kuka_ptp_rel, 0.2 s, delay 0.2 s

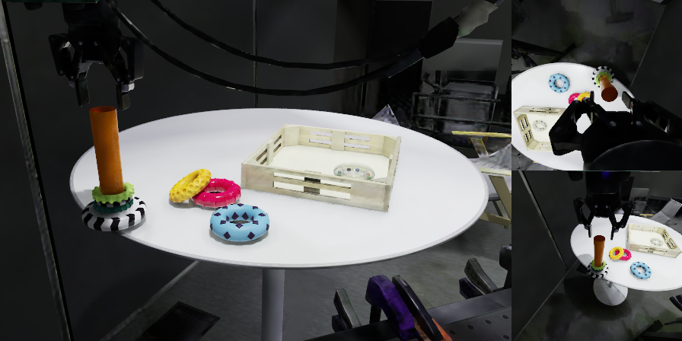R joints 41 28 -6 -98 4 126 70, 546 383 203, 0 -1 -100, 58 82 -1, 66. Camera -159 380 366, 88 -30 -38, -32 -95 1

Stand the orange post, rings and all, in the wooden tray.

PTP_REL {A1 0.01, A2 0.36, A3 0.02, A4 -0.01, A5 0.05, A6 0.36, A7 0.00}
GRIP(66.3)
